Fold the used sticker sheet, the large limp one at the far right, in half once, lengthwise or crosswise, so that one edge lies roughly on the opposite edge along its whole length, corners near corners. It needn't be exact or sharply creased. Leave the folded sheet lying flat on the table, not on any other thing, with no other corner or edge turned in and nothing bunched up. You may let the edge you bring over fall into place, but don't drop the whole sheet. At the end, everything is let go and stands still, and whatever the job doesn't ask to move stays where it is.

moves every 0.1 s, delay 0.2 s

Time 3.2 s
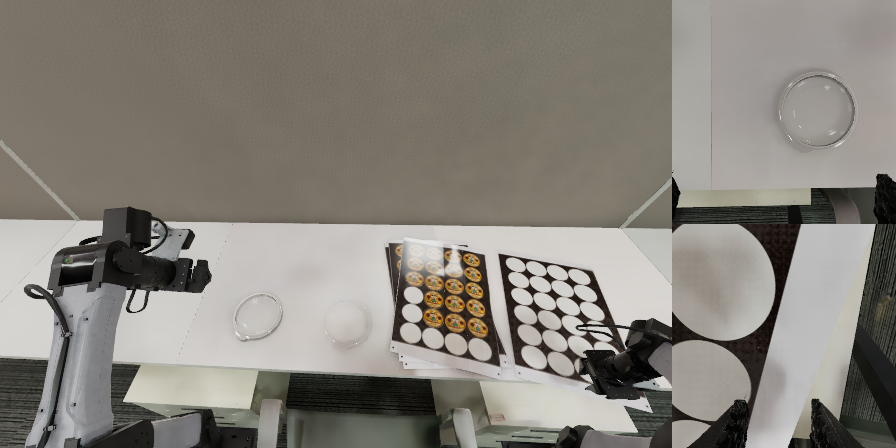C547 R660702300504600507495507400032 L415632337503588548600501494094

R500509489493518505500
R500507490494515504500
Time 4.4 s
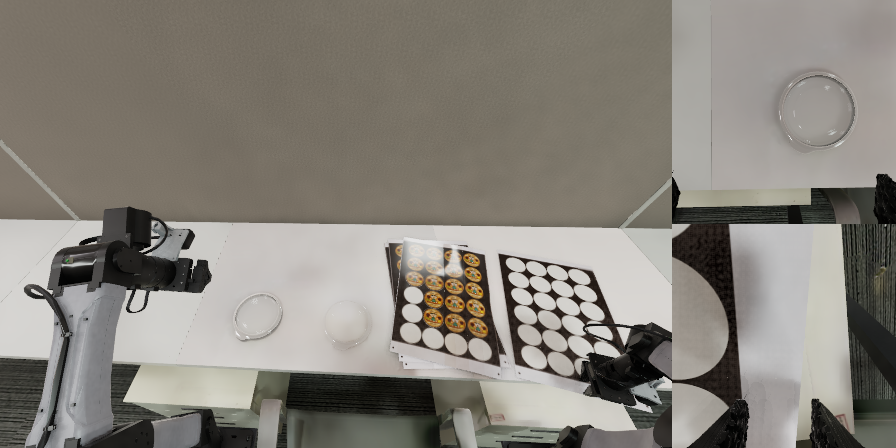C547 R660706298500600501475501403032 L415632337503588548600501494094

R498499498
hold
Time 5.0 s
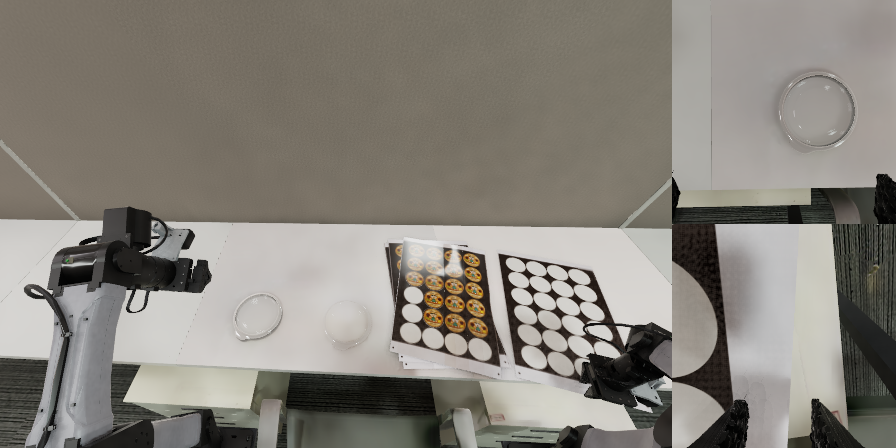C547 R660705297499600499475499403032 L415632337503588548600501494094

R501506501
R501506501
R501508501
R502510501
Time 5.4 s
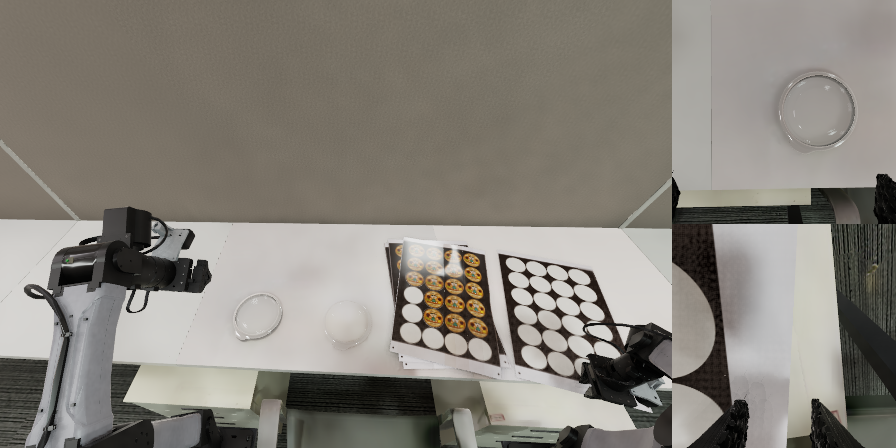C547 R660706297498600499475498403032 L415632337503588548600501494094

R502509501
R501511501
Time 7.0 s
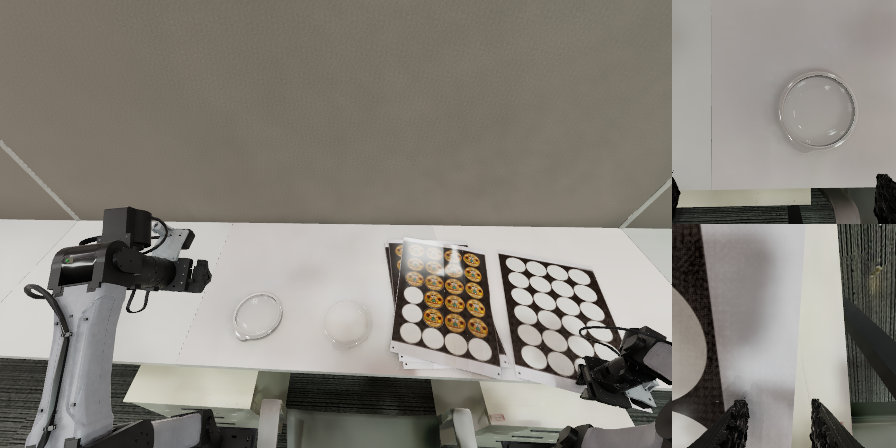C547 R660710297499600500475499403032 L415632337503588548600501494094

hold
R499500500500500501468
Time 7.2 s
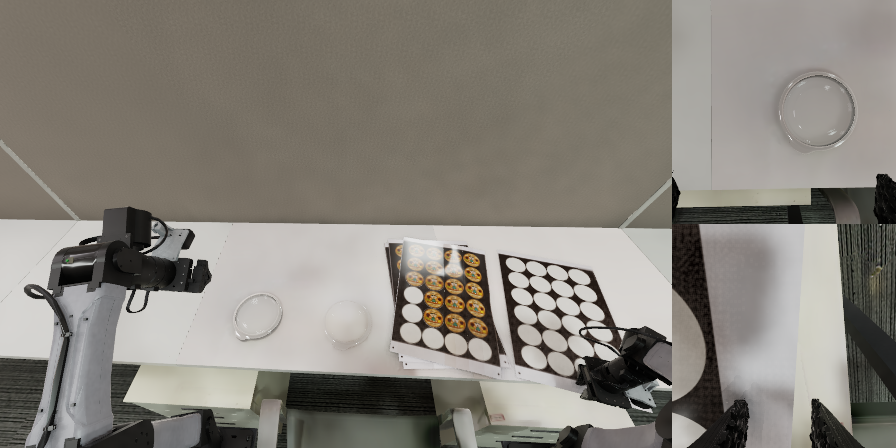C547 R660710297499600500475499403032 L415632337503588548600501494094

R499500500500500501468
R499500500500500501488
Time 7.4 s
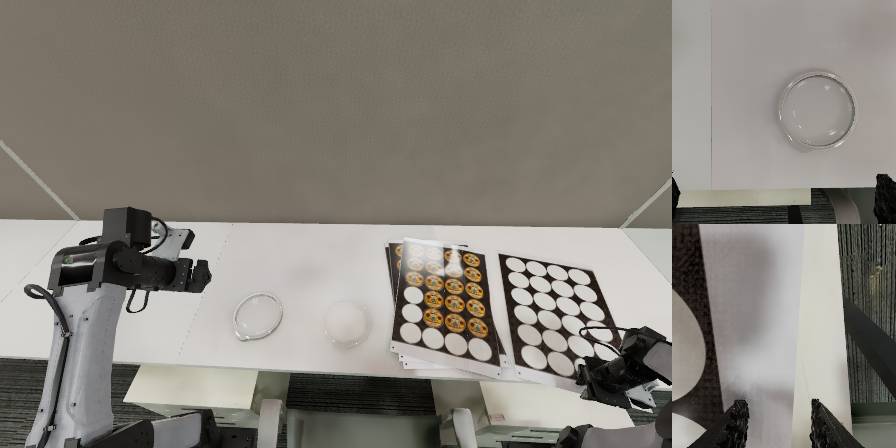C547 R660710297499600500475499403013 L415632337503588548600501494094

R499500500500500501493
R499500500500500501493
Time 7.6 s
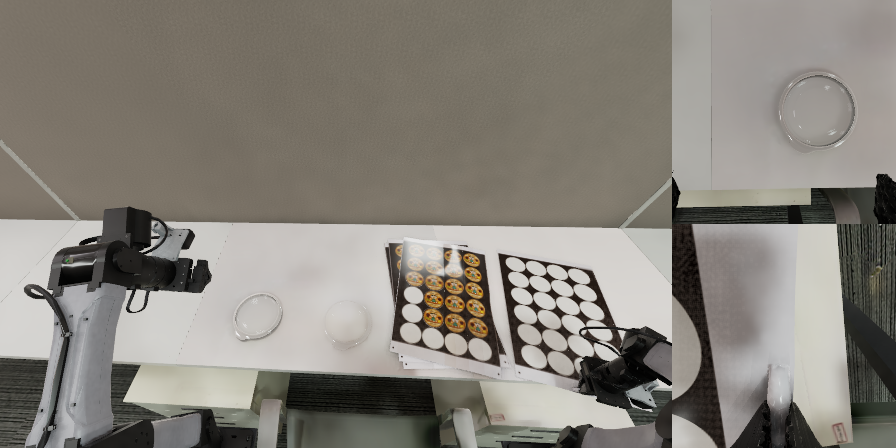C547 R660710297499600500475499403008 L415632337503588548600501494094

R499500500500500501493
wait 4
R499483503
R500467505
R502449510501500500493
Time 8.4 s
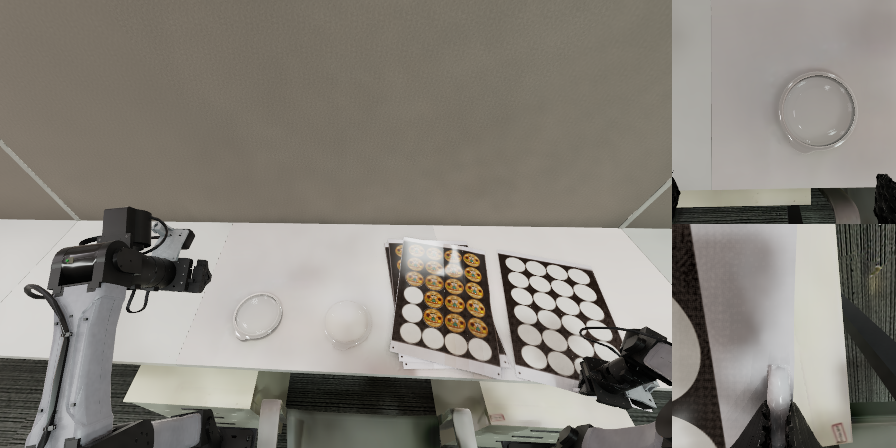C547 R660710297499600499475499403008 L415632337503588548600501494094

R503437515503500499493
R501432518506501498493
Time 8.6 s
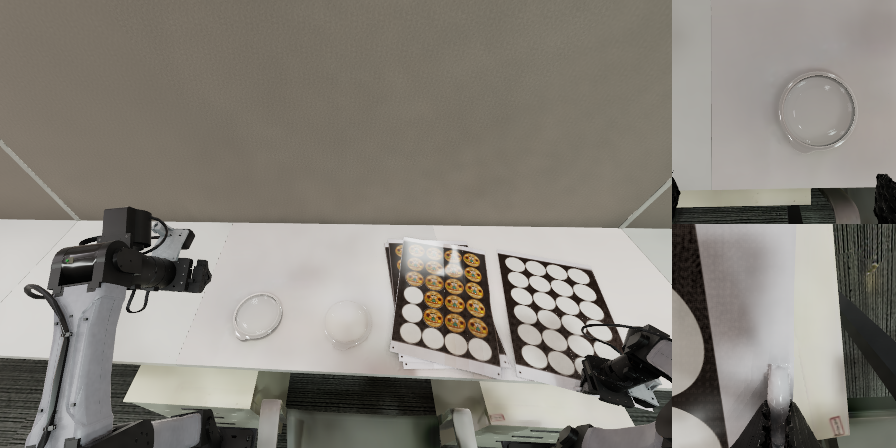C547 R662705298498600499475499403008 L415632337503588548600501494094

R497432518507501499493
R495435522508501500493
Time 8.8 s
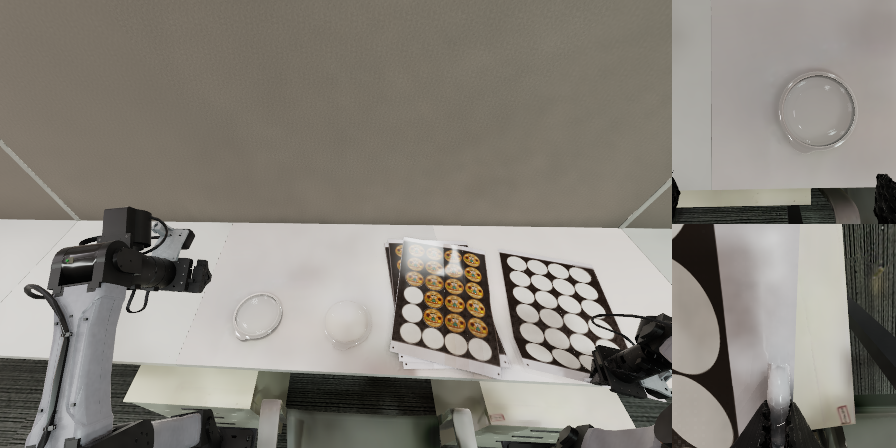C547 R664694302501600503475503403008 L415632337503588548600501494094

R496436526509501500493
R498440533510502500493
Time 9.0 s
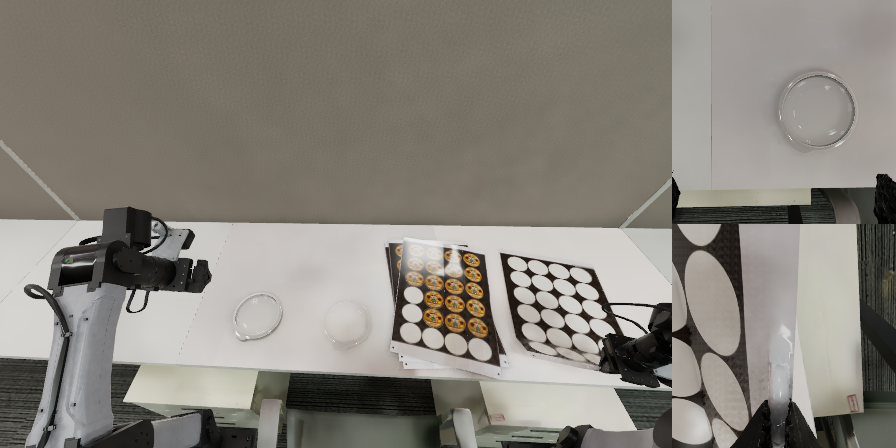C547 R666685306503600507476508403008 L415632337503588548600501494094

R499445537510502500493
R501454543510502501493
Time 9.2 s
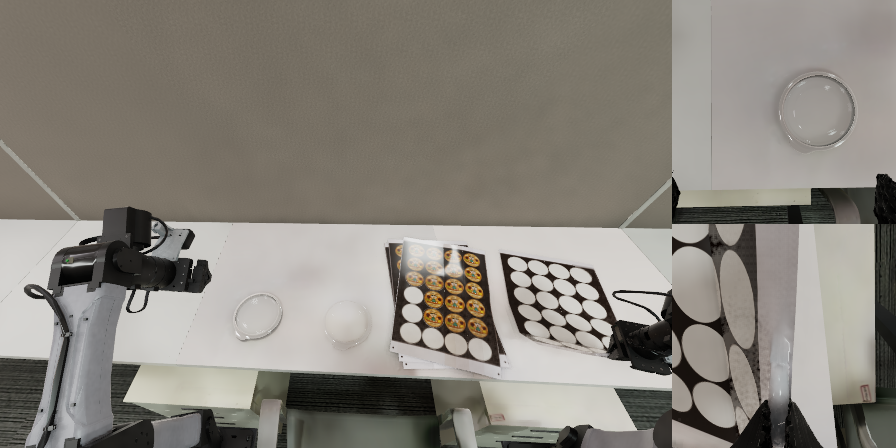C547 R667674312505599514477515404008 L415632337503588548600501494094

R503460547510502501493
R503467546509502501493
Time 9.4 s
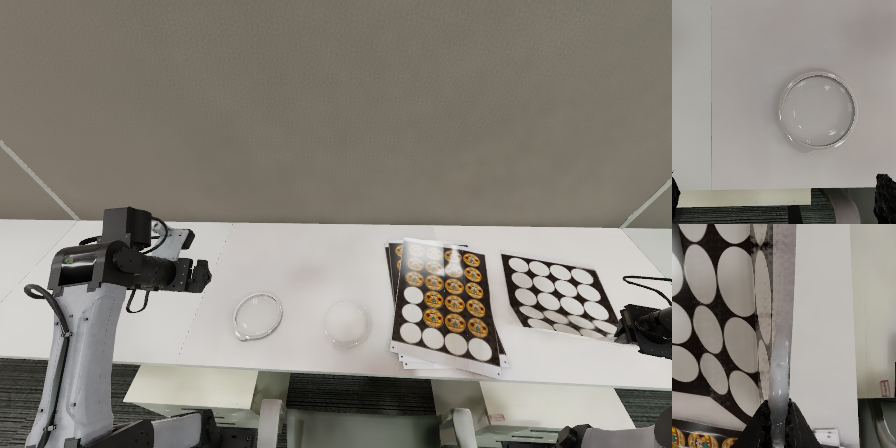C547 R669666319507598519477520405008 L415632337503588548600501494094

R503472545509503500493
R503477541509503500493
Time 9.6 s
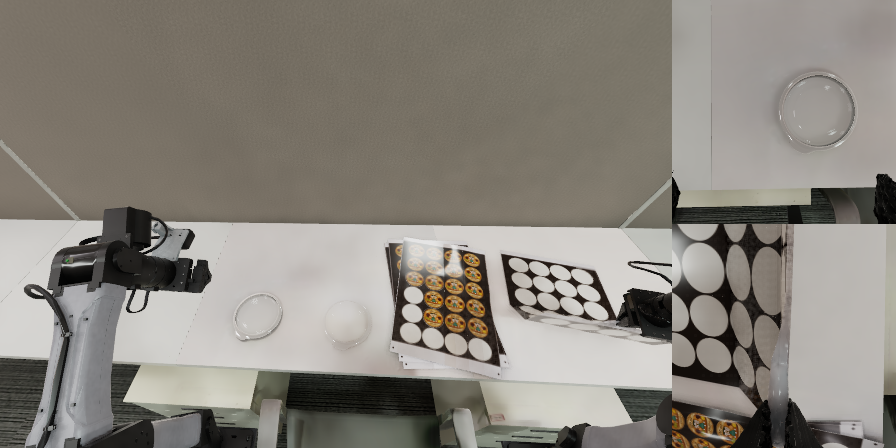C547 R671660328507597525478526406008 L415632337503588548600501494094

R504481542509503500493
R505483545509502500493
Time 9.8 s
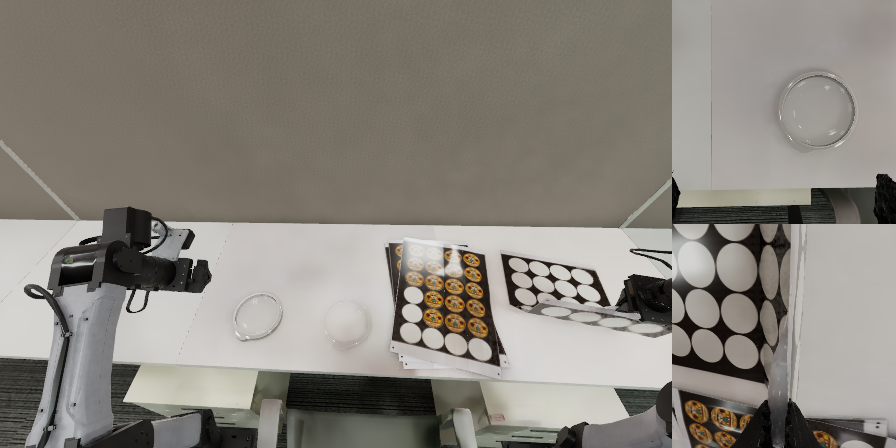C547 R672658333508596527477528407008 L415632337503588548600501494094

R506484547510502499493
R507487550511502499493
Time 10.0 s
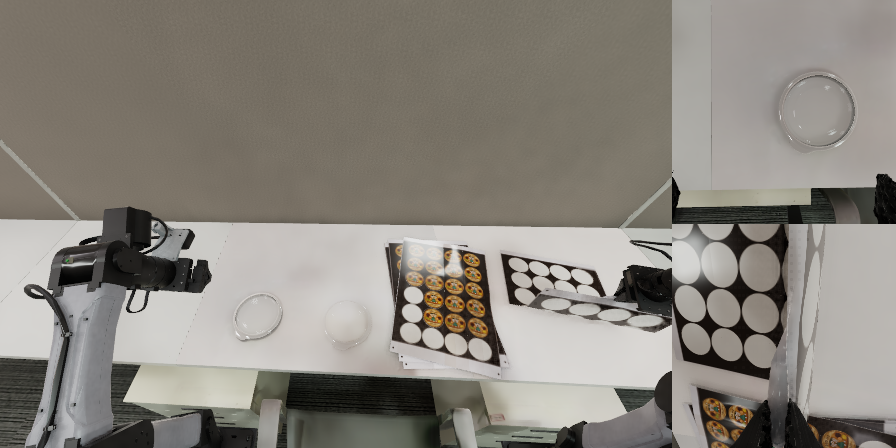C547 R673657339508595530477531408008 L415632337503588548600501494094

R507489551511502498493
R509490554513502498493
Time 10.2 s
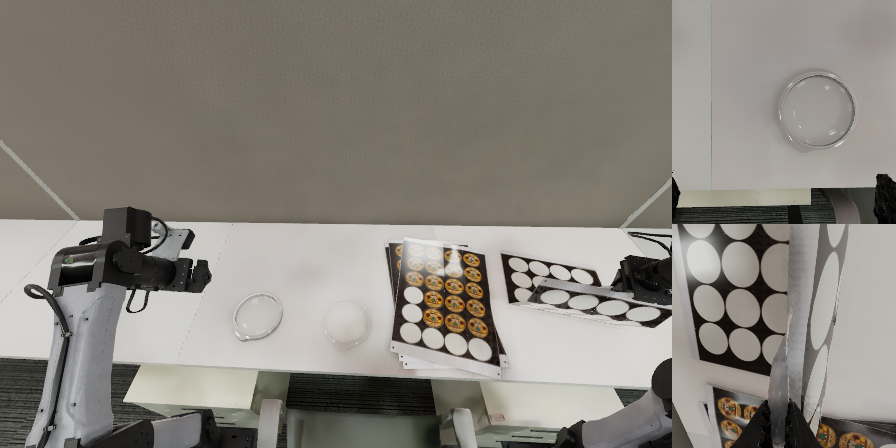C547 R674656344508594532477533408008 L415632337503588548600501494094

R510493557514501497493
R511495558515501497493
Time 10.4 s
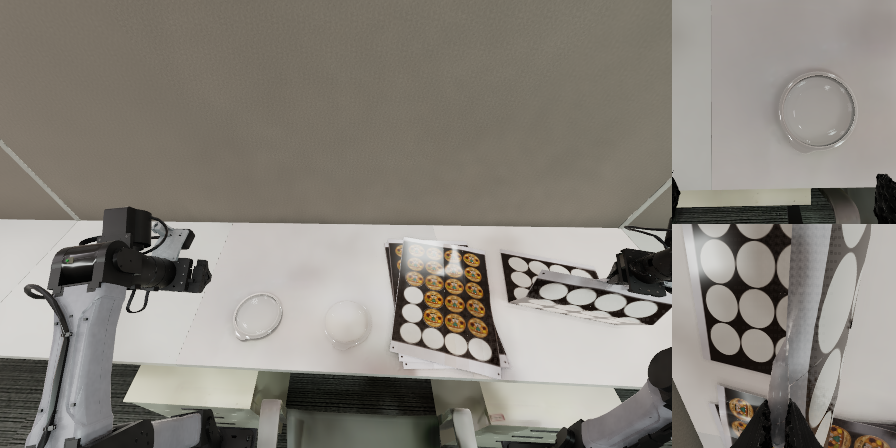C547 R676657352508593535477536410008 L415632337503588548600501494094

R511496559515501496493
R512499560515501496493
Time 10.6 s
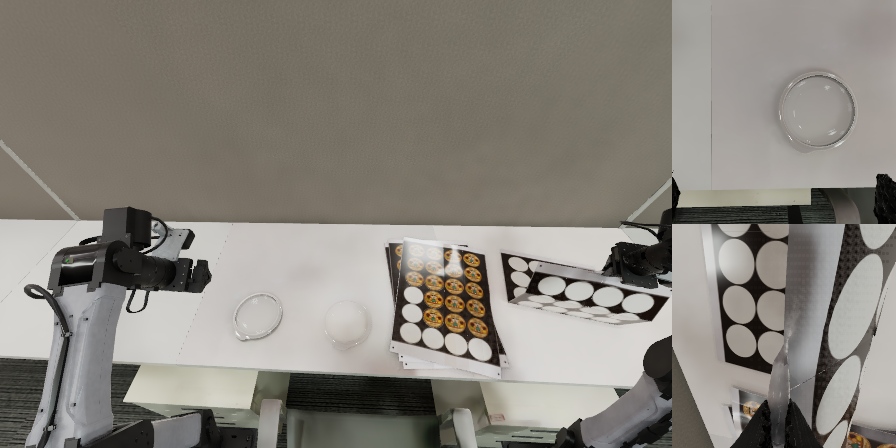C547 R677658357509592537477538410008 L415632337503588548600501494094

R512501560516502496493
R512502560516502496493
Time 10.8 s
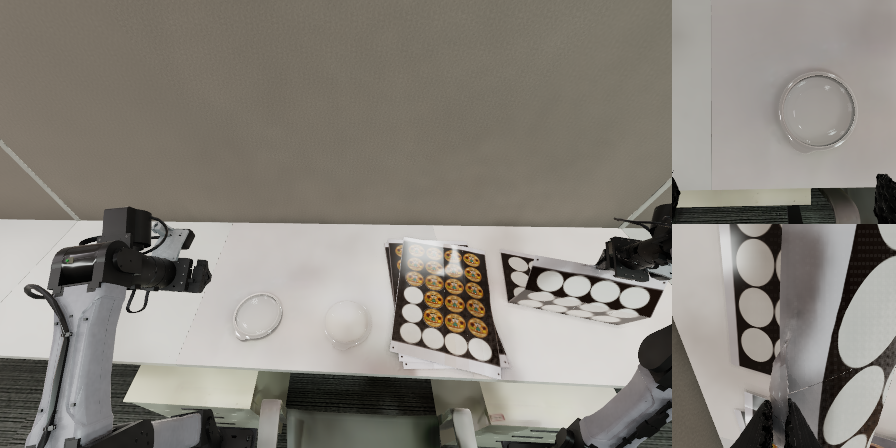C547 R679660364509591540477541412008 L415632337503588548600501494094

R509497547514502496493
R508498547515501496493
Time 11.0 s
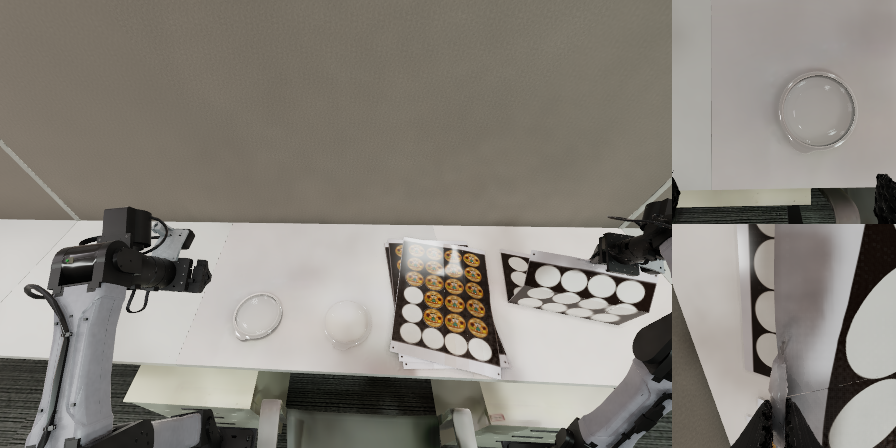C547 R681664370510590543477544413008 L415632337503588548600501494094

R509500548515501496493
R510506554516501496493
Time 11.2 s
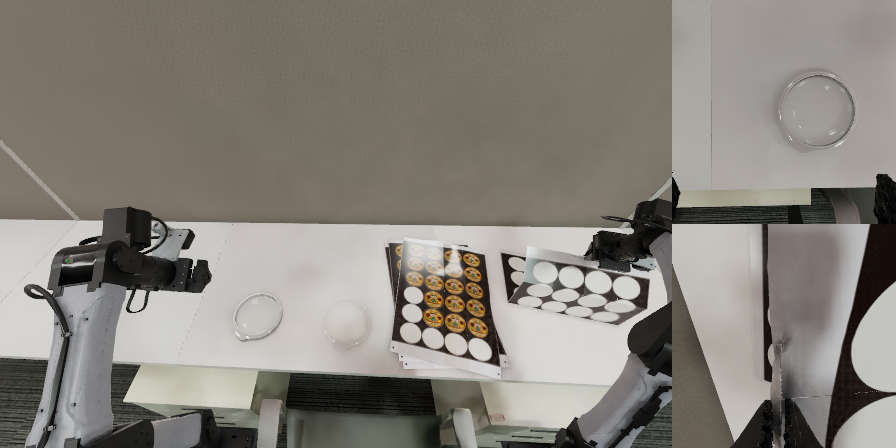C547 R682666374511589545477547414008 L415632337503588548600501494094

R508505545513501497493
R507511542510501497493
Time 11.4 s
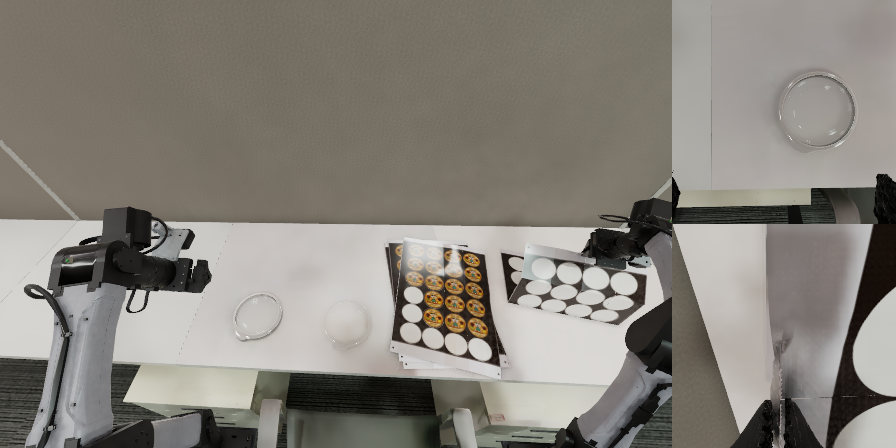C547 R683667380512586550478551417008 L415632337503588548600501494094

R506519540506501498493
R507527543505501499493
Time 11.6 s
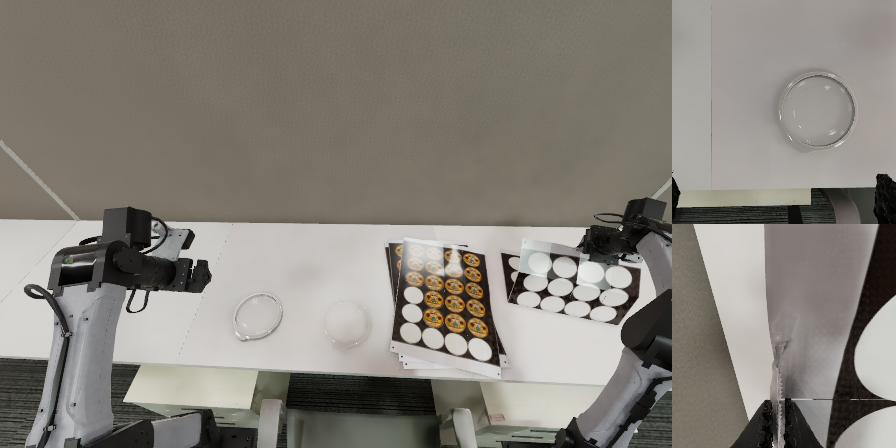C547 R684669385513583554479555420008 L415632337503588548600501494094

R505522534503501499493
R504521529504501499493
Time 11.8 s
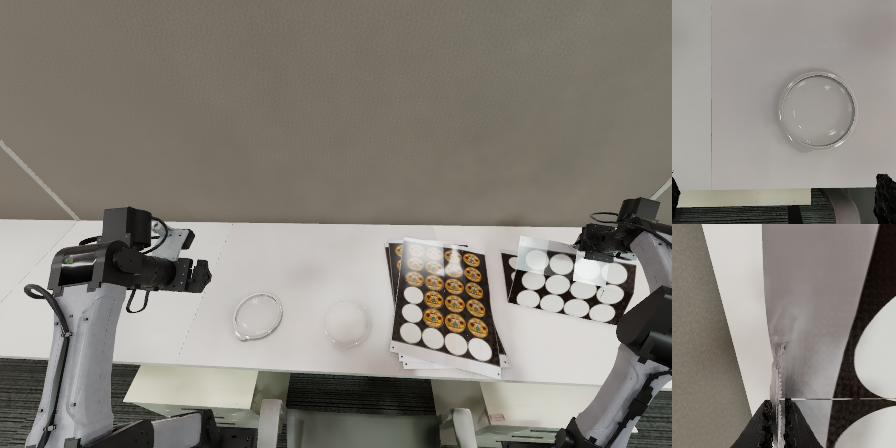C547 R686673390513583555479556420008 L415632337502588548600501494094

R505511530507501498493
R505506533509501496493
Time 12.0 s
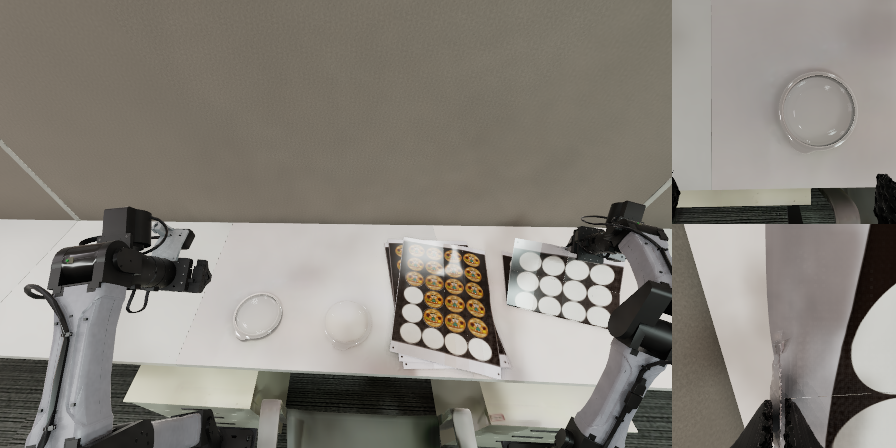C547 R686681392511585552478553418008 L415632337502588548600501494094

R505505534510501496493
R503500529509501496493
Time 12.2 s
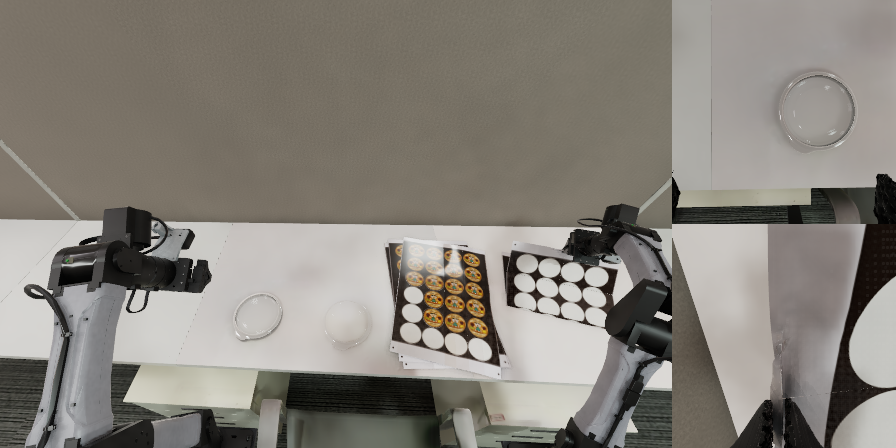C547 R687684394511585552478553418008 L415632337502588548600501494094

R503497527509502496493
R504494526510502496493
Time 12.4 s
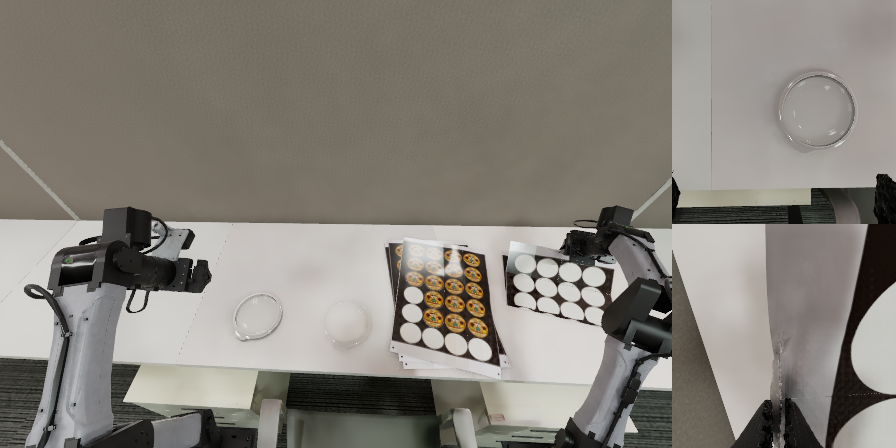C547 R687688396511585552478553418008 L415632337502588548600501494094

R504494526510502496493
R504496525509501496493
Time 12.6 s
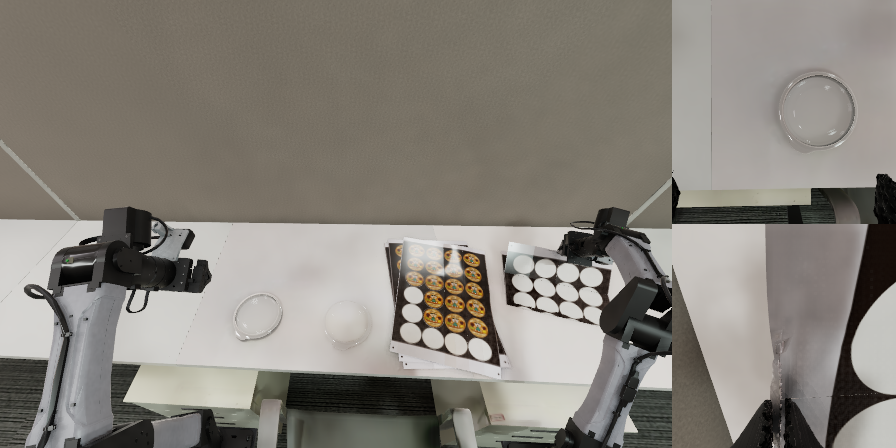C547 R687689397511584553478554419008 L415632337502588548600501494094

R503499523508501497493
R502499522508501497493
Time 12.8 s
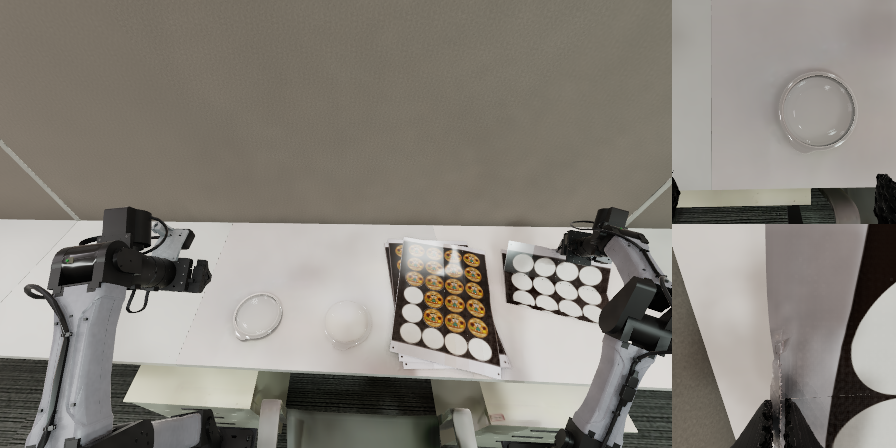C547 R688689398512583554478555420008 L415632337502588548600501494094

R502497523508501497493
R501495522508501497493
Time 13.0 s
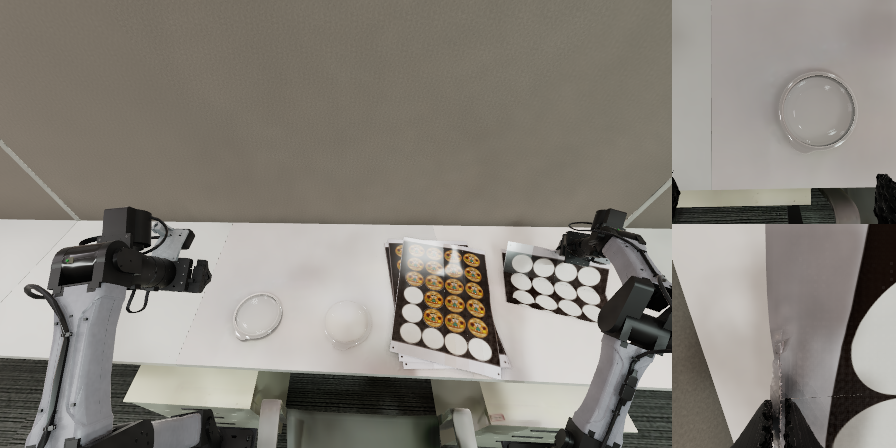C547 R688692398511584554478555419008 L415632337502588548600501494094

R501494521508501497493
R500492520508501497493
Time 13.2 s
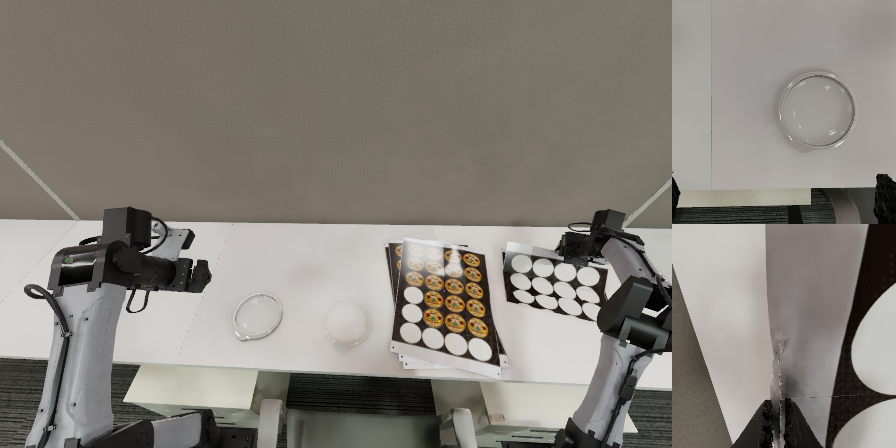C547 R688692399512583554478555420008 L415632337502588548600501494094

R500491519507501497493
R500491518507501497493
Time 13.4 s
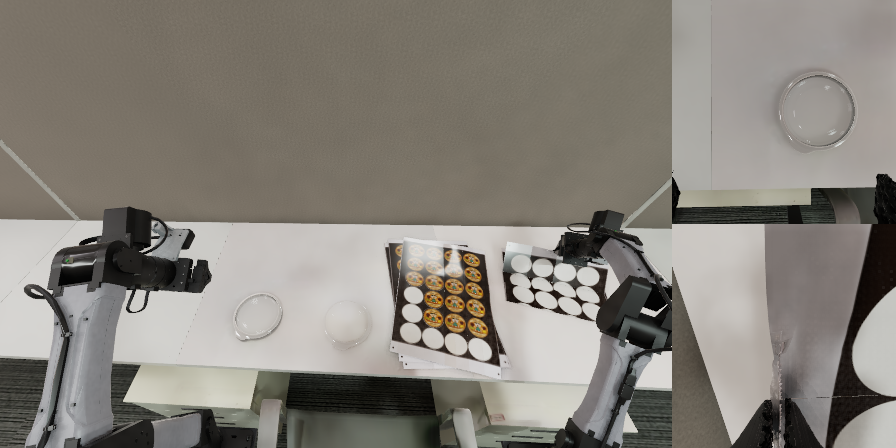C547 R689692399512583555478556420008 L415632337502588548600501494094

R500492517507501497493
R500492517507501497493
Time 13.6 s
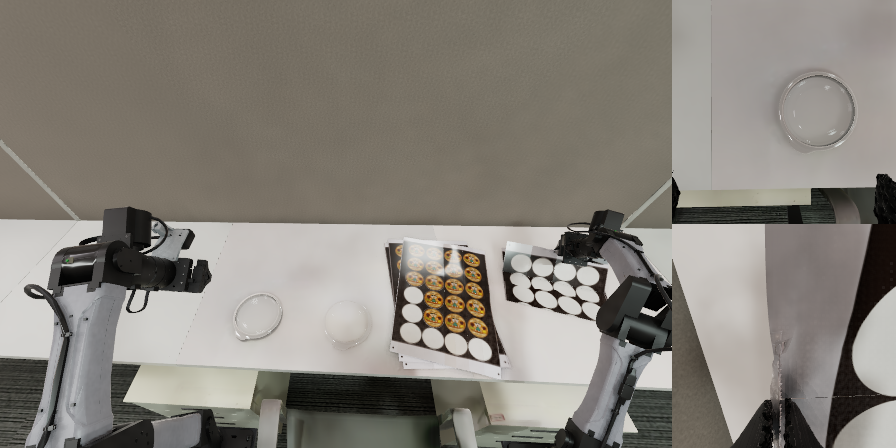C547 R689692400512583555478556420008 L415632337502588548600501494094

R500492515506501497493
R502494511504501498493
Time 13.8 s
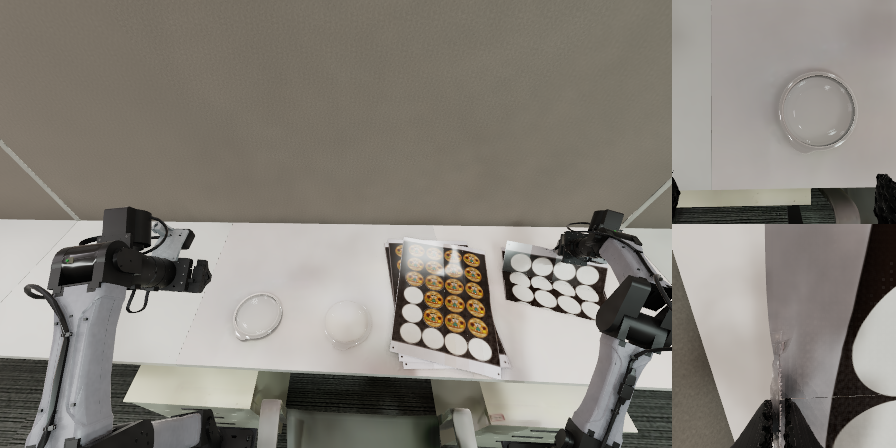C547 R688692401513581557479558421008 L415632337502588548600501494094

R503495506503501499493
R504496502
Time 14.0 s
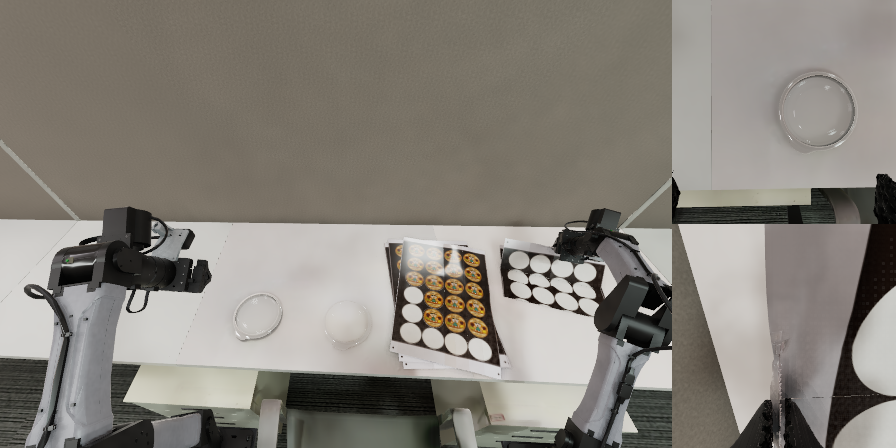C547 R688691403513580558479560423008 L415632337502588548600501494094

R503497499
R502499498
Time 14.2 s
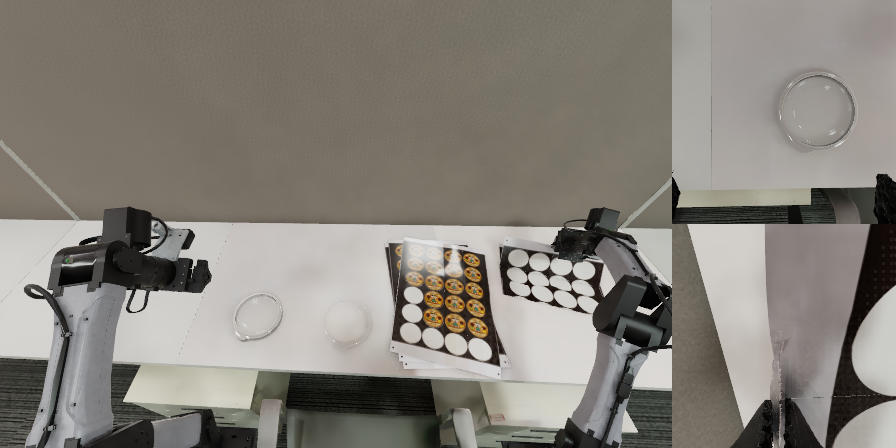C547 R688691404514579560479561424008 L415632337502588548600501494094

R502499497
R502500497
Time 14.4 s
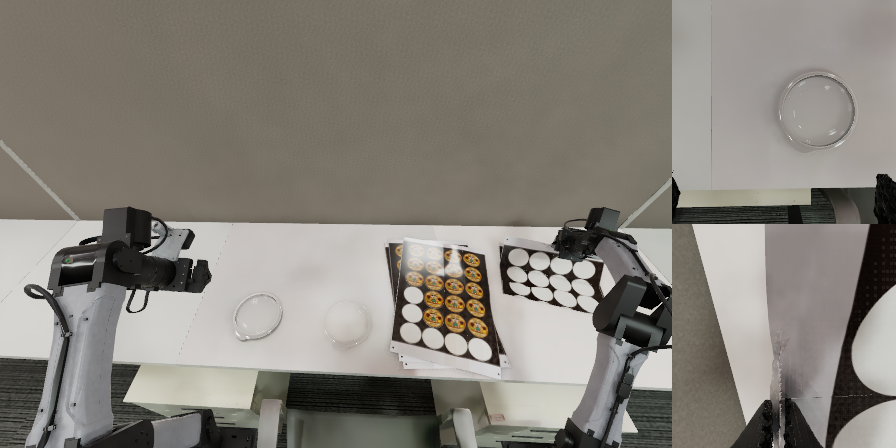C547 R688690405514579560479562424008 L415632337502588548600501494094

R501500498
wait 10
R499498498499500500517
R499497498499500500517
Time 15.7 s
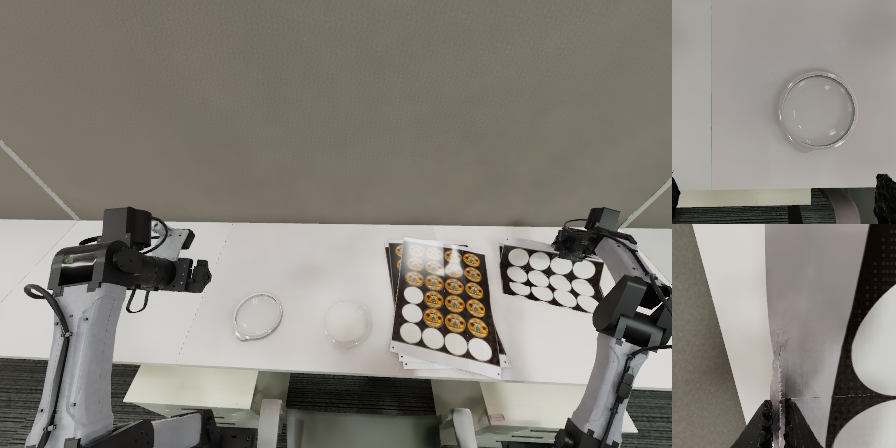C547 R688690405514579560479562424008 L415632337502588548600501494094

R498487492499500500533
R497478486499500500521
